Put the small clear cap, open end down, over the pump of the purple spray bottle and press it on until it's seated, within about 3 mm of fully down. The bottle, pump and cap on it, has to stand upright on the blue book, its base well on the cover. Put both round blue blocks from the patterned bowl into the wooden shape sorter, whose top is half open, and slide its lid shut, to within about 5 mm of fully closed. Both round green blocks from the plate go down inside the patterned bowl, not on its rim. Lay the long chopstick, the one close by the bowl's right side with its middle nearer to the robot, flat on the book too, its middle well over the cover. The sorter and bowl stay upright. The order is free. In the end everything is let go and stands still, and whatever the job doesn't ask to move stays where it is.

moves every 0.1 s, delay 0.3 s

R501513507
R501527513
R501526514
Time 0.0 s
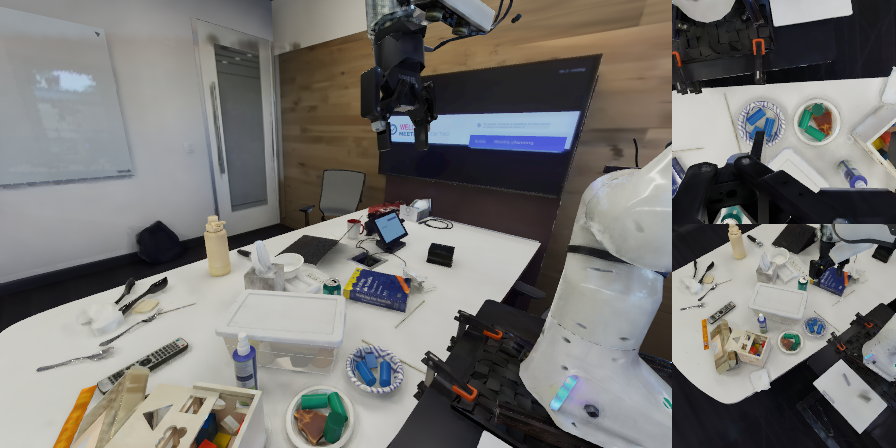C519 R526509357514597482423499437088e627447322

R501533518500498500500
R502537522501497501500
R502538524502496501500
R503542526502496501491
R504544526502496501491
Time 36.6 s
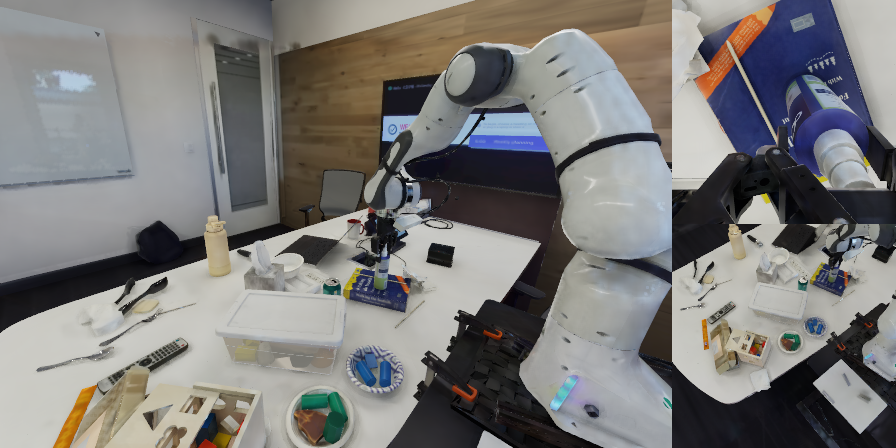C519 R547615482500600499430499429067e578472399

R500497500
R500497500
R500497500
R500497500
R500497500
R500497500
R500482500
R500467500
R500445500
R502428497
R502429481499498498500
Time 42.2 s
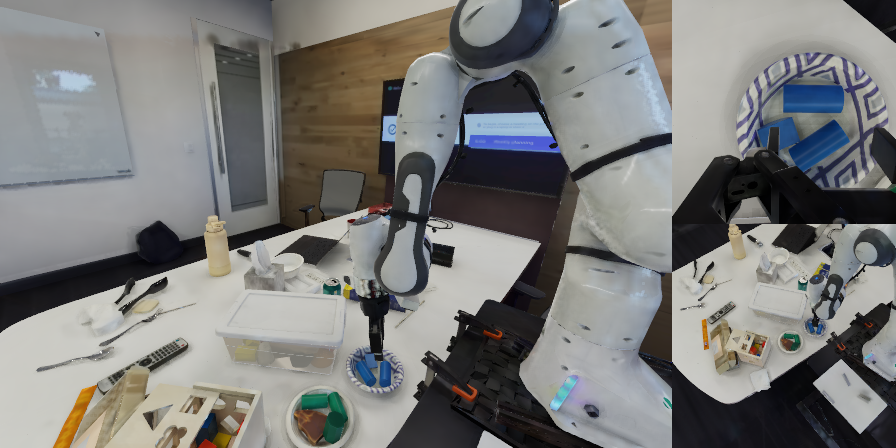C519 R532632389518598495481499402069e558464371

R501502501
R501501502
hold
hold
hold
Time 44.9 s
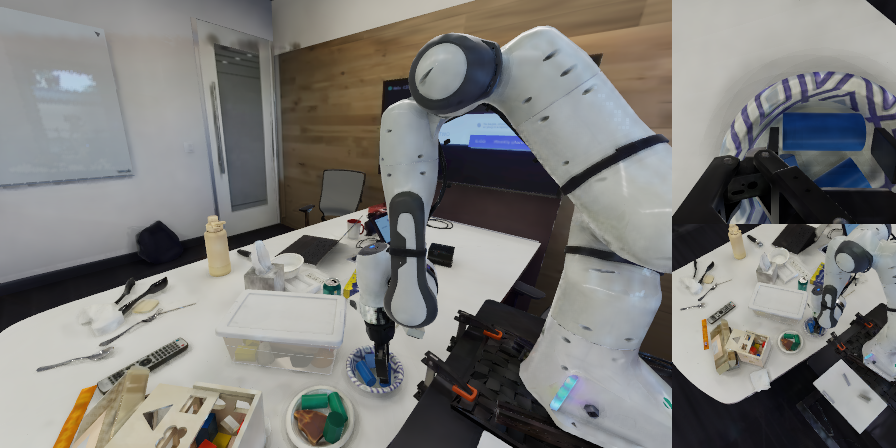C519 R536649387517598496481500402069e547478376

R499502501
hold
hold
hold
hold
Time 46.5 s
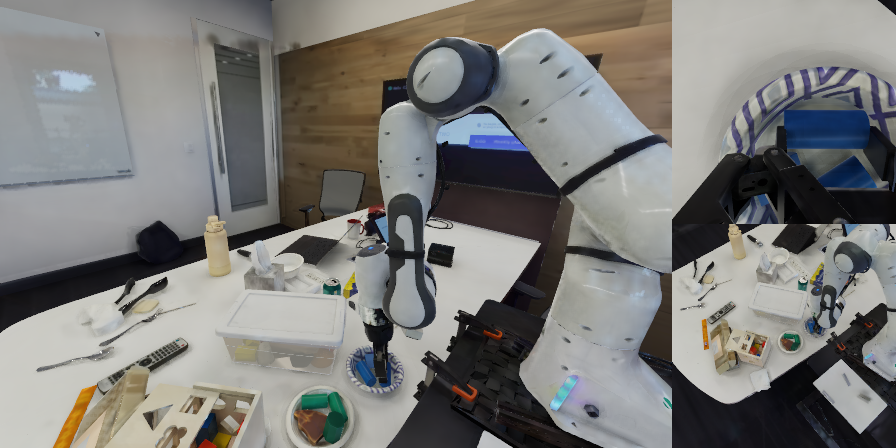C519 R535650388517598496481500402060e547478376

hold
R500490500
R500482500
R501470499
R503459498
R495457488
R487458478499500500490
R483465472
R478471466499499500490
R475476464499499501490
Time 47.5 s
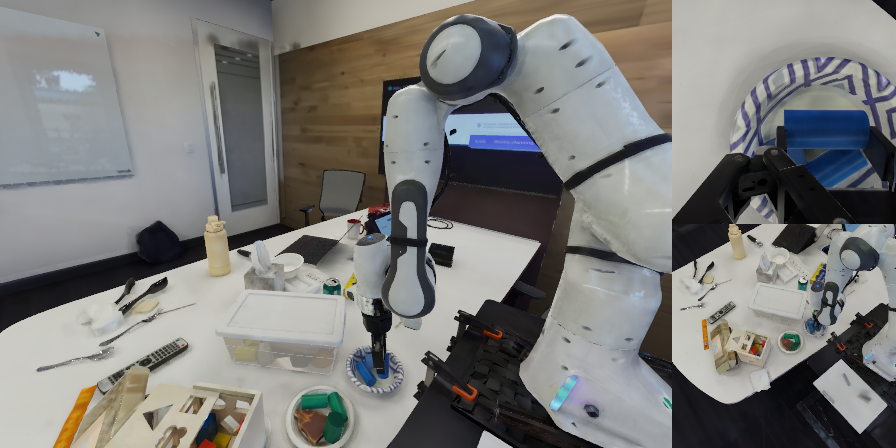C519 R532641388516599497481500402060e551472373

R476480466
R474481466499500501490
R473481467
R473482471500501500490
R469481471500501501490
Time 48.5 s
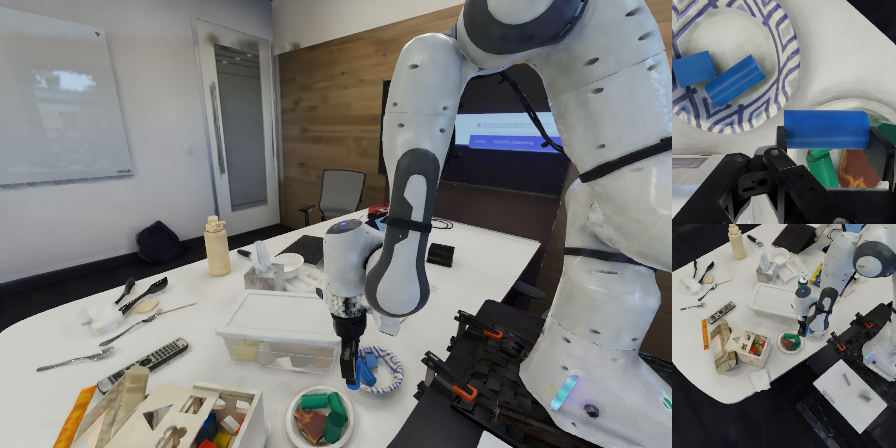C519 R510628367510599499484501401060e554463359

R467482473499501501490
R466482472
R468483474499500500490
R466482473499500500490
R465482473499500500490
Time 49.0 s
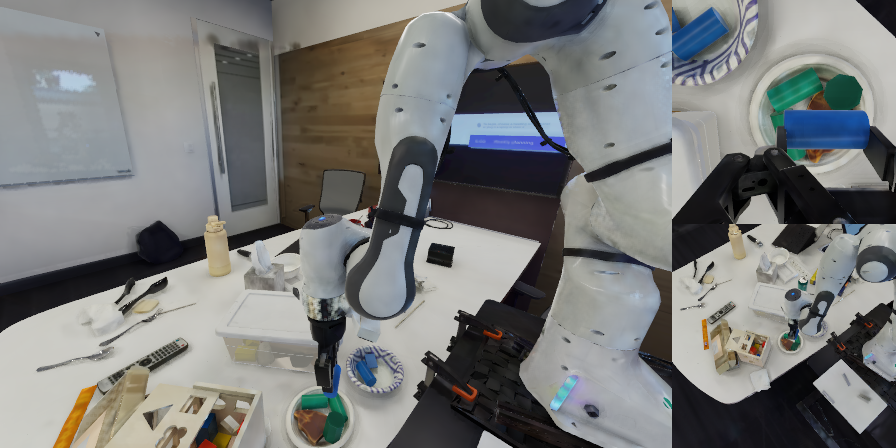C519 R498623358507600500485501401060e554462354

R468483474498501500490
R466483474498501500490
R464483474498501501490
R467485475
R465486474498500500490
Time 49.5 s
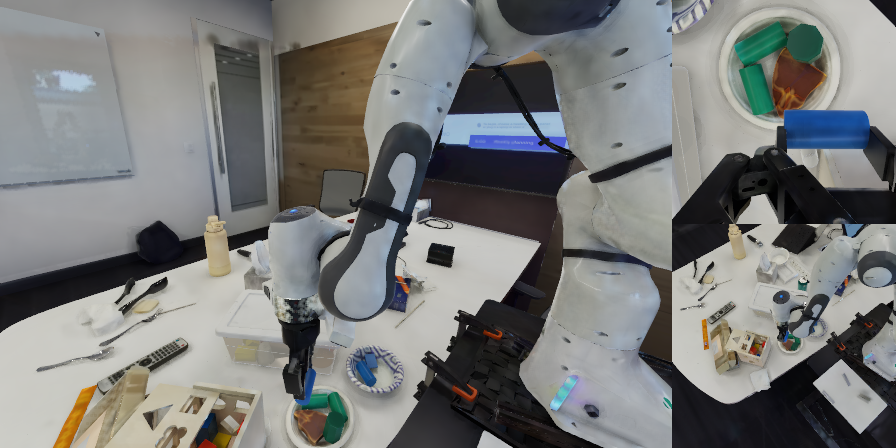C519 R485617350504600501486501401060e553462350

R463487473498500500490
R465489475
R463492475498501500490
R464495476
R466497478498500499490
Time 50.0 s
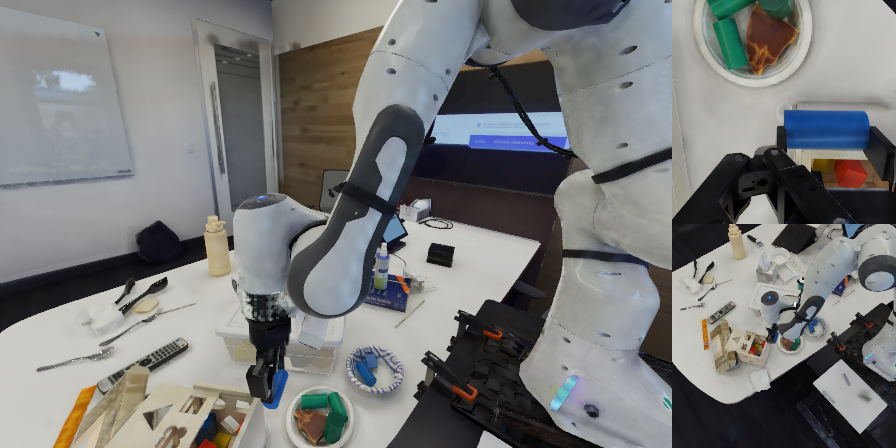C519 R471610343500600502487502401060e552462347

R472499481
R477504484
R481508486498501498490
R484510487497501498490
R487511488498501498490
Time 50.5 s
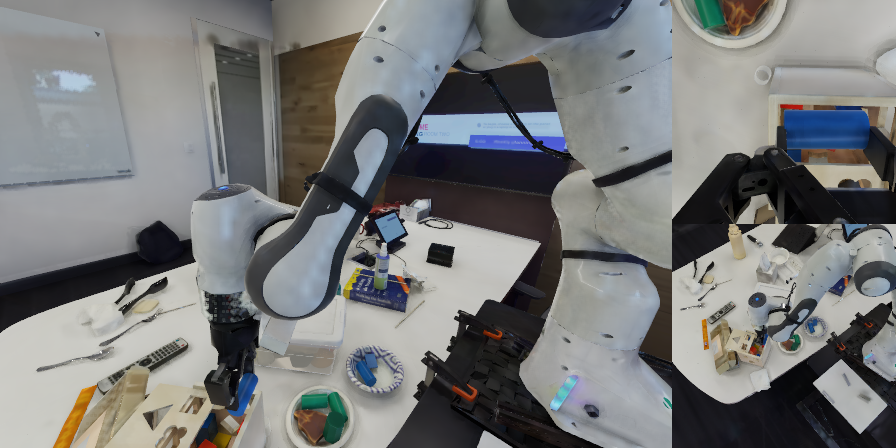C519 R460607337499600502488502401060e549465344

R489510489498500498490
R490509489498500498490
R491508490498500498490
R491507491498501497490
R493506492498501497490
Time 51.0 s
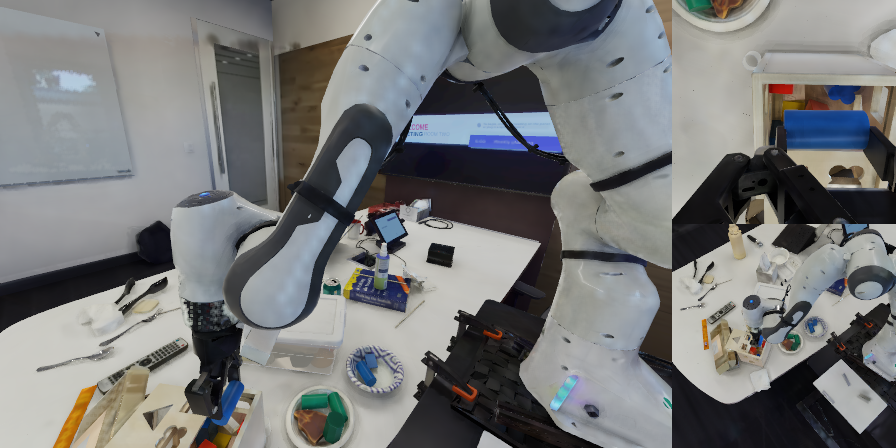C519 R455609334498600502487502401060e546468344

R495505493498501497490
R497505493
R499504493
R500503493
R500503493
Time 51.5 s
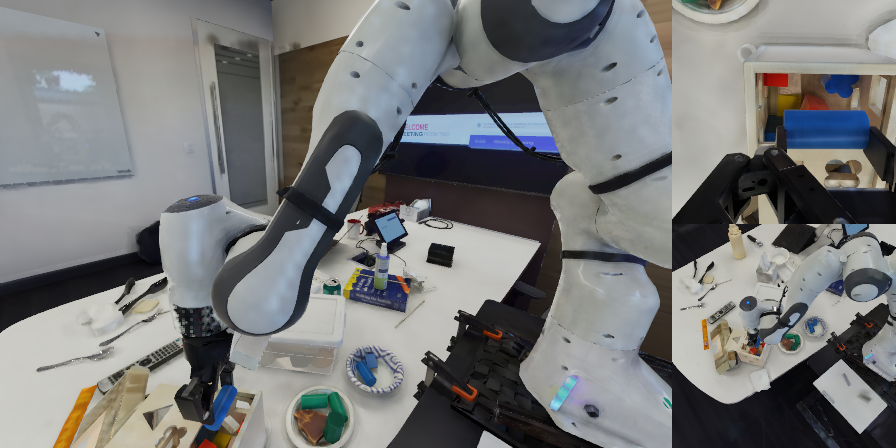C519 R453610334498600502487502401060e544470343

R500502493
R500502494
R500501497
hold
hold
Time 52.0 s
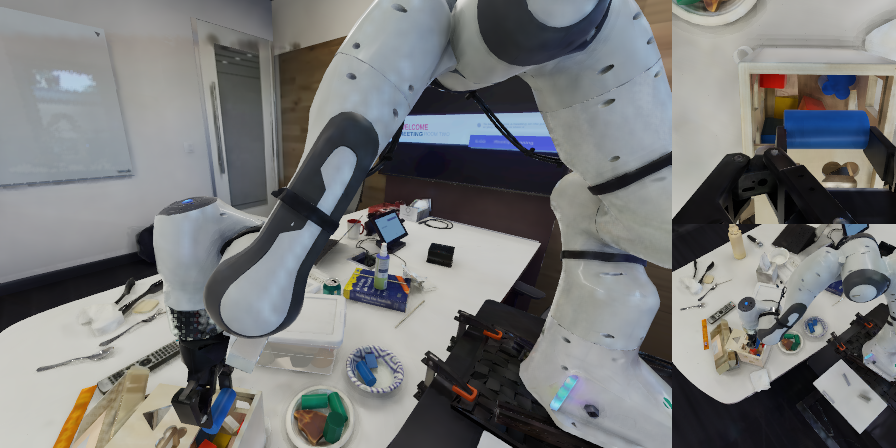C519 R453611332500600501486501401060e544471343

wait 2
R501504502
R502509502500498501490
R501522502
R500531502
R497535502
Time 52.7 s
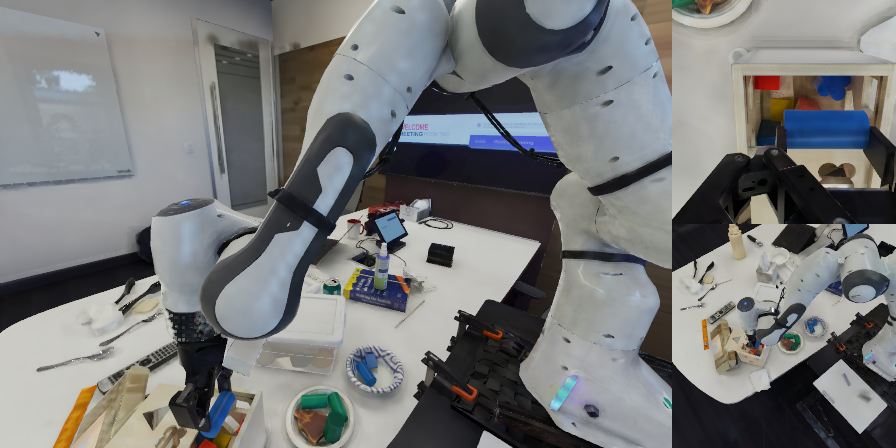C519 R453612332501600500486500401060e543472343

R495533503
R493528504
R492523504501499503490
R492518504501499503490
R492514504501498503490
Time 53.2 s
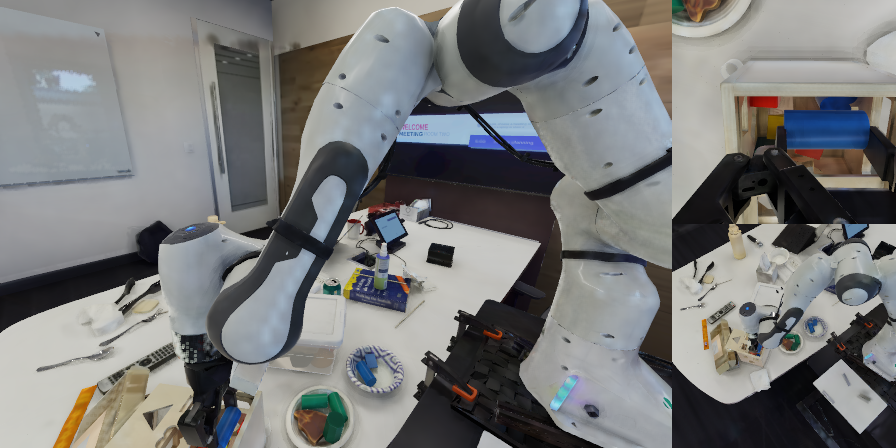C519 R455622331503600499486499401060e539477343

R493511504502498503490
R494511504502498503490
R495511504502498503490
R496511504502498503490
R495510504502498503490
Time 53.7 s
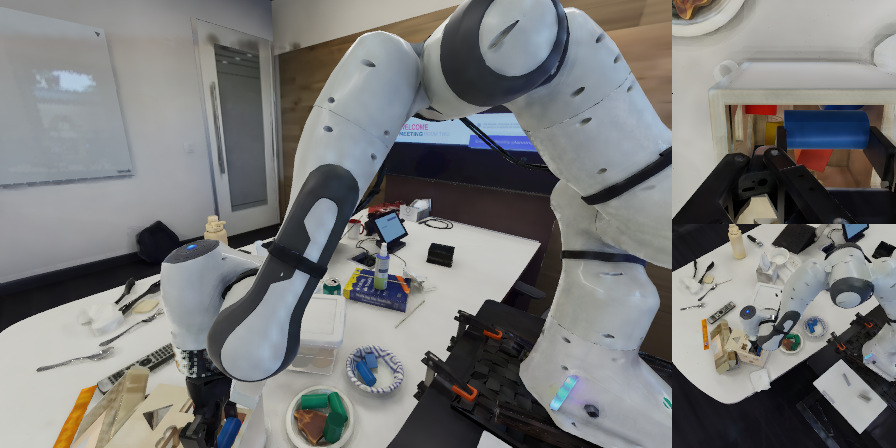C519 R454627331503600499486499401060e537481344

R495507504502498504490
R494504505502498504490
R495502505502498504490
R495501505502498503490
R496501504502498503490
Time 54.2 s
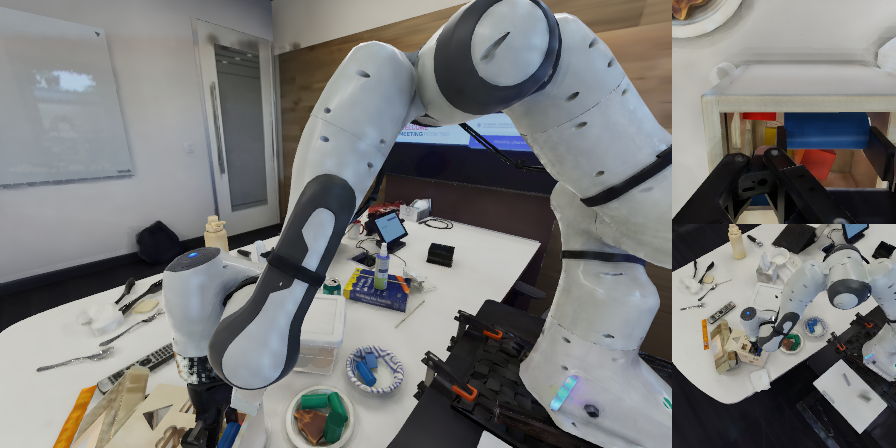C519 R454630331503600498486499401060e536483344

R497502504502498502490
R499502502
hold
hold
hold
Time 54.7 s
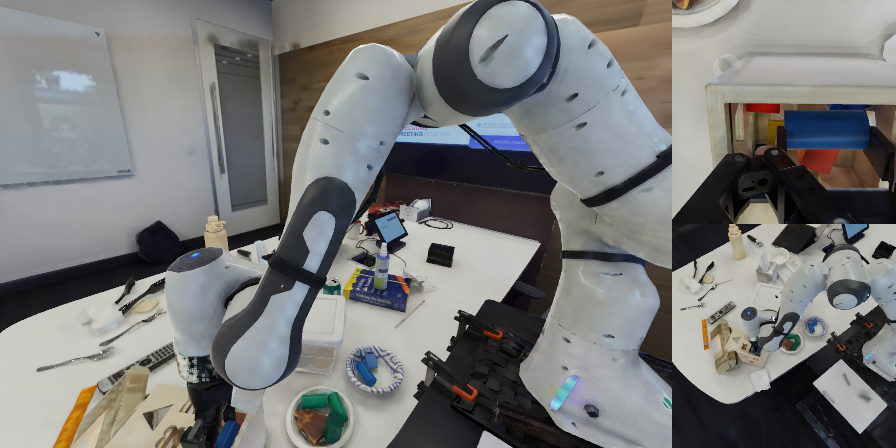C519 R453630332501600499488500401060e535483343

hold
hold
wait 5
R501499500500501500514
R501499500500501500508
R501499500500501500508
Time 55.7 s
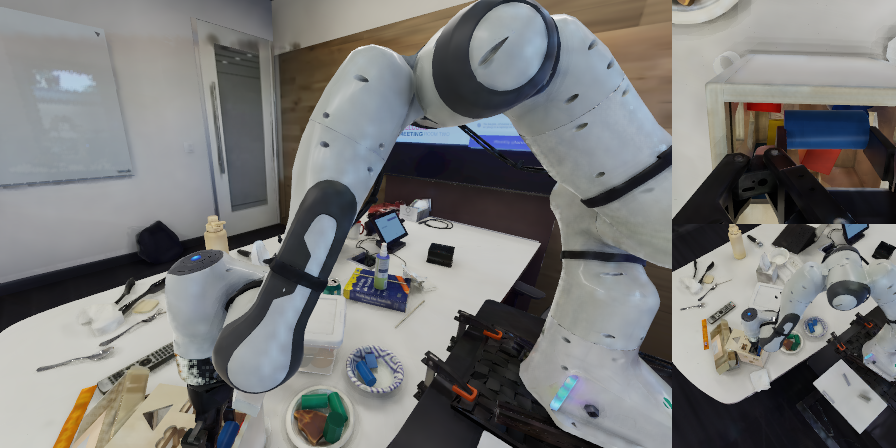C519 R453631332501600500488500401059e535483343

hold
hold
hold
hold
hold
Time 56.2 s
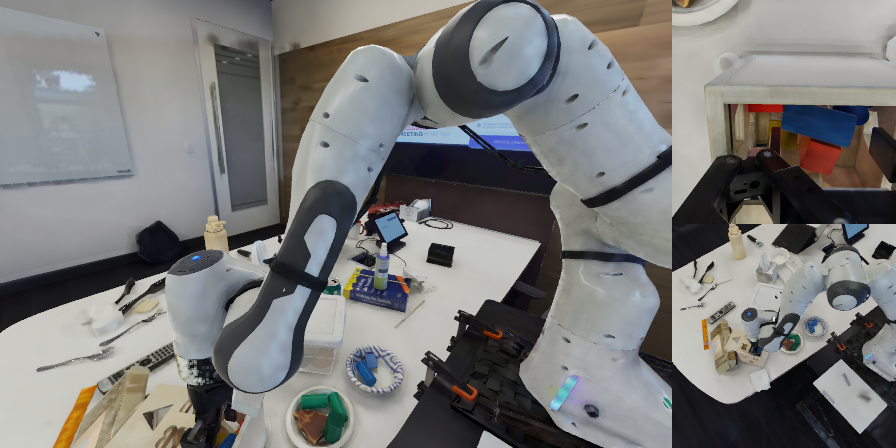C519 R453631332501600500487500401067e535483343

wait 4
R500490500
R500482500
R501467500
R502455500
R516459508500498498500
R530466516500497498500
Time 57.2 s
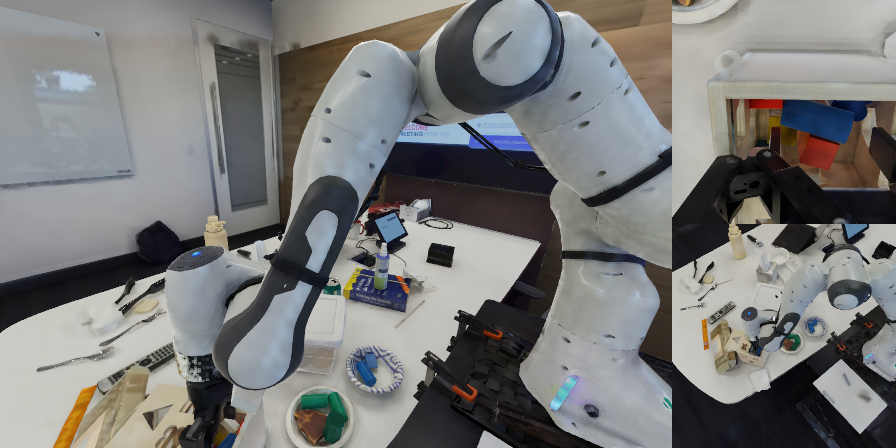C519 R452627332499600500487500401067e537480343

R537478520499496497500
R543488525499493497500
R543493527499490498500
R539495525498489499500
R539496524498489500500
